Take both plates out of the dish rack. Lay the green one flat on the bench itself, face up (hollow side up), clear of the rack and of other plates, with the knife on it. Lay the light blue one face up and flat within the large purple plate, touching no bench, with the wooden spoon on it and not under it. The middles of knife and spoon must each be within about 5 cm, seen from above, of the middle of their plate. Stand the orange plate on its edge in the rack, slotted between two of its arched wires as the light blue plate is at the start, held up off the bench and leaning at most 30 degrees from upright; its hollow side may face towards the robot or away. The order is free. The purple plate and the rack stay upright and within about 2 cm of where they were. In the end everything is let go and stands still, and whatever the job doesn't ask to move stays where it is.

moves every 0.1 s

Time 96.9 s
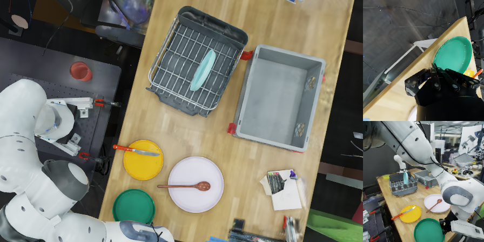C586 R463798155476593528444464575003e419663213

R504509494500502497497
R504508495500502497497
R504508494500502497497
R503508494
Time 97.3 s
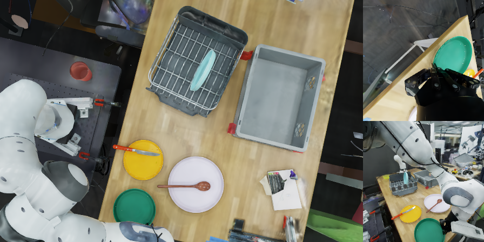C586 R464798155478593528444464575003e419664212

R502507495
R502505497
R502503499
R502500501
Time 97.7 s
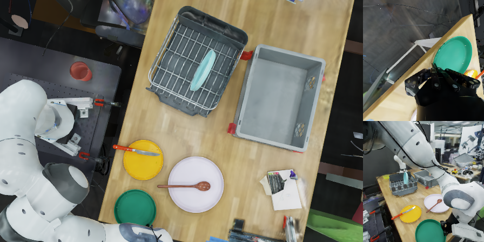C586 R464800154479594528445465576003e419665211

hold
hold
hold
hold
hold
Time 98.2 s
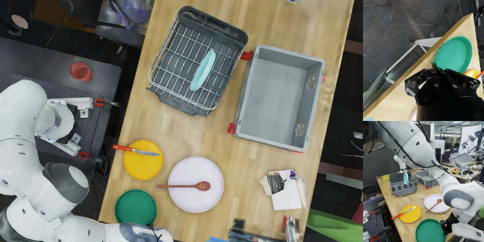C586 R464800154480594528444465575003e419665211

R499499500500500501521
R499498500500500501521
R499498500500500501519
R499498500500500501510
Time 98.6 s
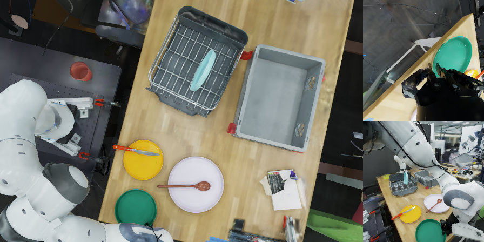C586 R464800154480594528444465576023e419665211

R499498501
R498498501
R498498501
R498498501
R498498501
R498498500
R498498500
R498498500
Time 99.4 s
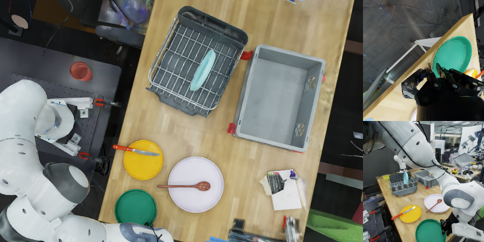C586 R464800154479594528444465575024e419665211

R499498500
hold
R501487498
R502475497
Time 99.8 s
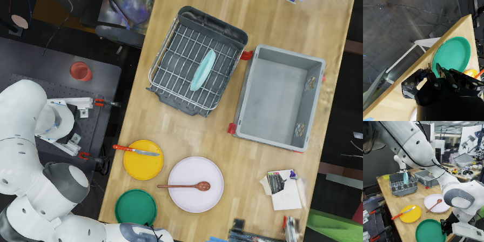C586 R464799154479594528444465575024e419665211

R513467509497506499511
R522464522494511498511
R528471536493514498509
R530481544492515497500
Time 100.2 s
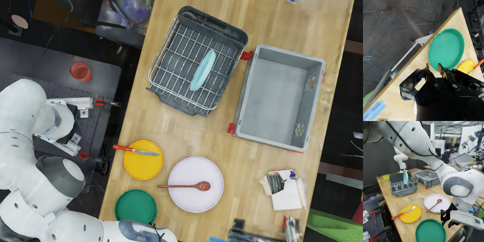C586 R472788158482595526452468582035e419658216

R527490543491515496500
R524496541491515496500
R523498540491516496500
R521498537491516496500
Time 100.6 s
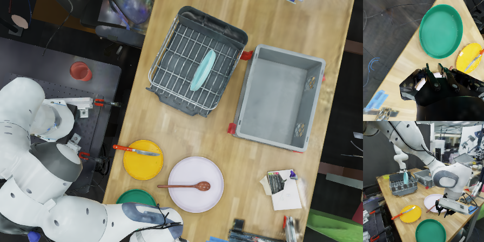C586 R480787169487597521462475589035e420652223

R523498537491516496500
R524498538491516495500
R523498535491515495500
R523499536491516496500
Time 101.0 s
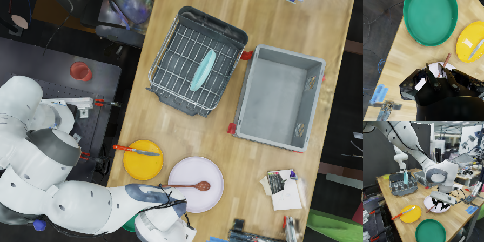C586 R490786181492599514477485596035e422648231

R523500534491516496500
R521501532491515496500
R515501523493511496500
R511504518494509497500
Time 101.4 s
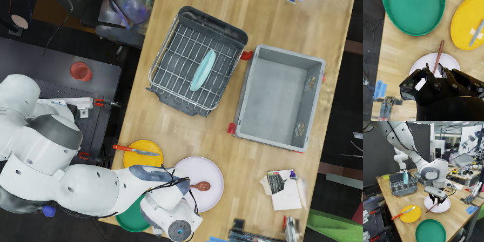C586 R497787191496600507489492599035e425646238

R508505513495508497500
R507506510496507497500
R507507510496506497500
R507507508496505497500
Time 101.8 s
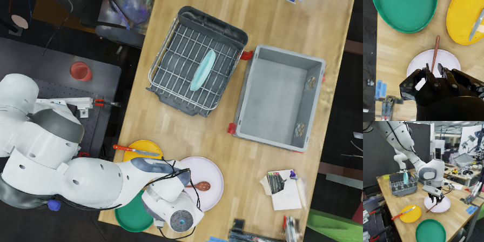C586 R500788194497600505494495600035e426646240

R506507507496505498500
R506507506497504498500
R506508506497504498500
R506509505497504498500
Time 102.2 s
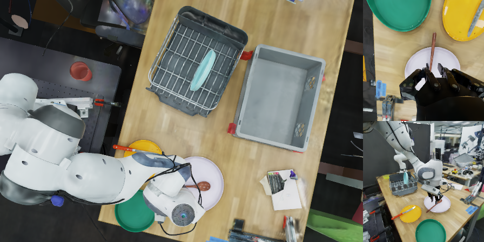C586 R501788197498600503498497600035e427646242

R505509503497503498500
R503509501497502498500
R502508499498501498500
R501508498
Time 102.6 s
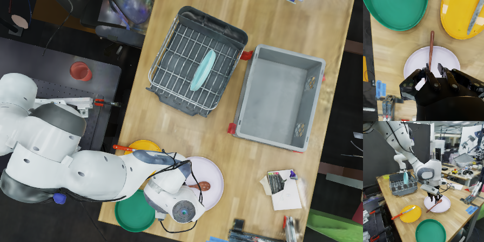C586 R502789198498600502501498600035e428646243

R501507498
R502507498
R501506499
R501505500
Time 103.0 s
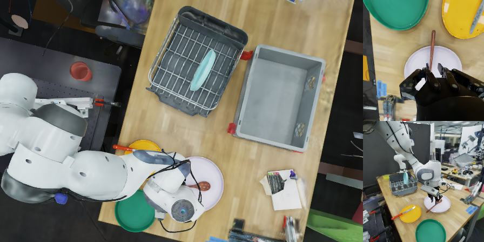C586 R502790198499600501501499600035e428646243

R501502500
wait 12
R502507499
R504513499500501500500
R505518499
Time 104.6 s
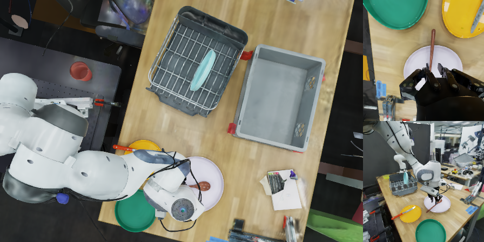C586 R503791198500600500501500600035e429647243

R505519498500502500500
R505521497
R505520497
R504519497
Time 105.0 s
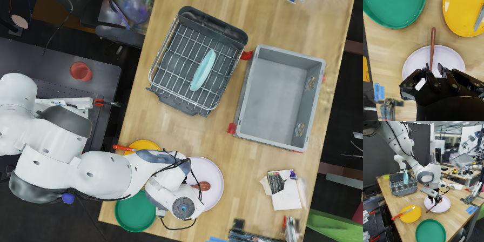C586 R503795198499600500502500600035e430649242

R504518497
R504518497
R504518497
R504515497
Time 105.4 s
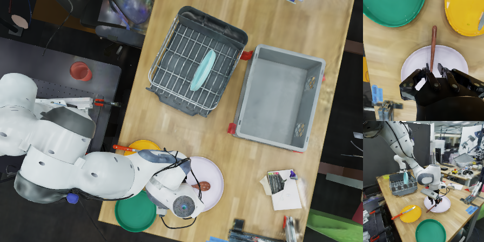C586 R503798198499600500502500600035e432651242

R503512497
R503510497
R503508497
R503507498
R503507498
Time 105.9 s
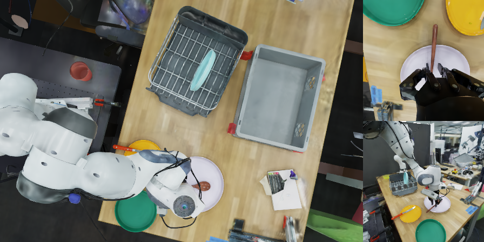C586 R504799198499600500502500600035e432652241

R502507498
R502506498
R501503499
hold
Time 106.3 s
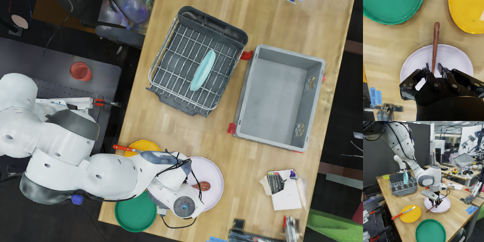C586 R504801197500600500503500600035e433654240

hold
hold
hold
hold
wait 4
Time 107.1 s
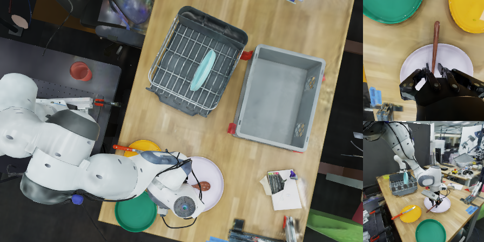C586 R504801197500600500503500600035e433654240

hold
R499498501500500500465
R499498501500500500465
R499498501500500500468
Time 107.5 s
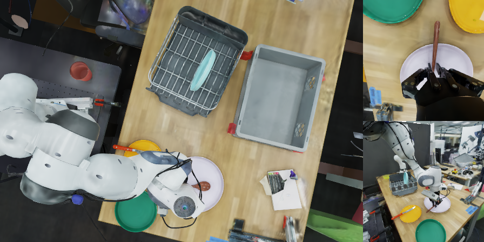C586 R504801197500600500503500600018e433654240

R499497501500500500477
R499497501500500500486
R498498501500500500490
R498498501500500501490
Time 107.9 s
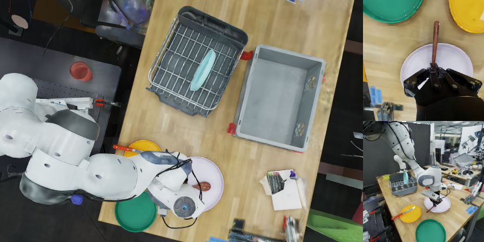C586 R505800197500600500503500600010e433654240

R498499501500500501490
R498500501
R498500501
R498500501
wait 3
R499486500
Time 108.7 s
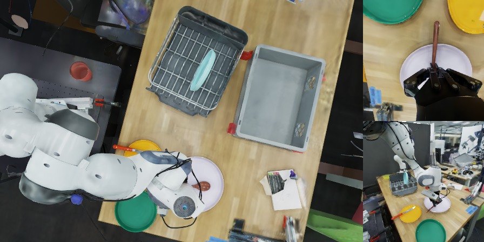C586 R504800198500600501503499600010e432653241

R498472499
R485468493
R471469488
R464477486
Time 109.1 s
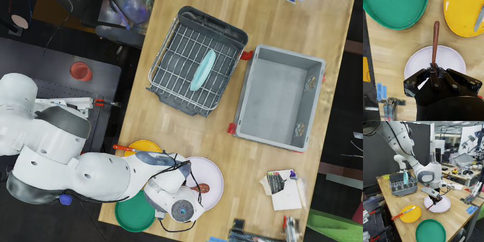C586 R503793197500600501503499600010e430649242

R457485484
R454490482
R458493482
R458494480
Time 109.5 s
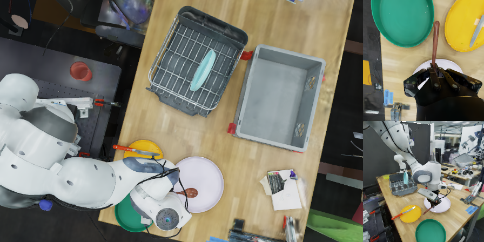C586 R488789192498600502504498600010e423642241

R459495479
R462496480498499498490
R461496480498499498490
R460496479498499498490
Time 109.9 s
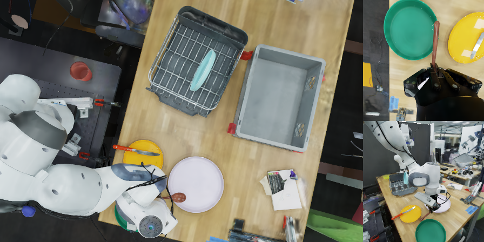C586 R476788187497600502504498600010e417639239

R463497480498499497490
R462497479498499497490
R461498478498500497490
R464498479498500498490
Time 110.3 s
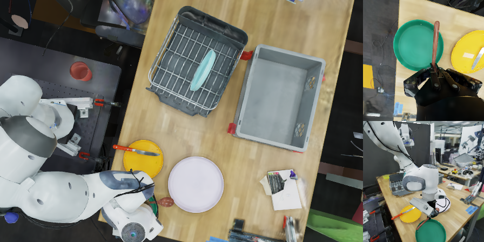C586 R463788182497600502503498600010e412636236

R464500479498500498490
R463501478497500497490
R466501479497500497490
R466505479497500497490
